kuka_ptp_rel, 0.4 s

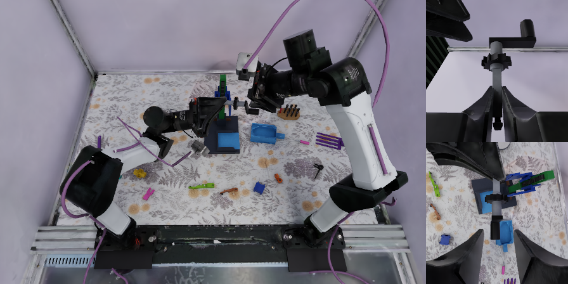R joints 32 93 130 -81 -23 -44, 272 -86 405, 37 68 -63, 92 -21 33, 37. L joints -29 91 47 70 57 77, 305 -10 339, 1 -98 22, 18 -22 -96, 10. Camera -192 20 958, 51 0 -86, -1 -100 0

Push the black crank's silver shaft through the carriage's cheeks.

R: GRIP(37.0)
L: PTP_REL {A1 0.17, A2 0.15, A3 0.32, A4 0.23, A5 0.35, A6 0.04}
L: GRIP(0.0)
